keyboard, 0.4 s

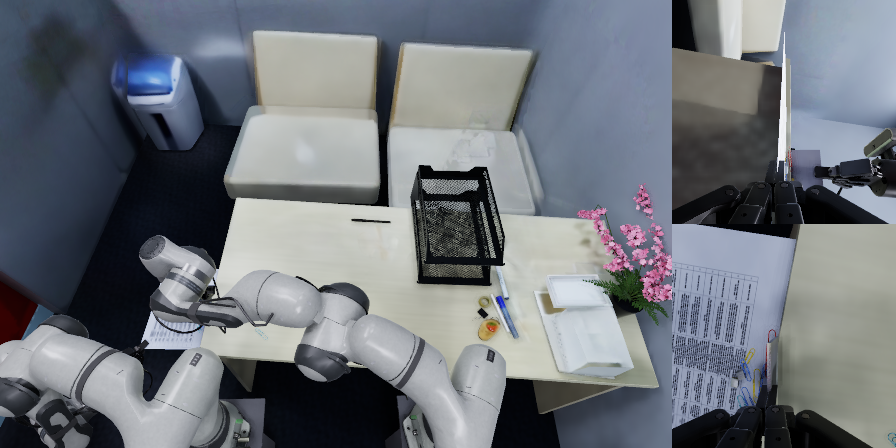R -396 1206 488, 10 99 2, 99 -11 11, 3. L -595 1324 388, 62 -12 78, -21 -98 1, 2. Camera 1271, 1 84 54, 100 -2 0

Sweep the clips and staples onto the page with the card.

R> a17 r2 s2 k1 j3 x3 L> x2
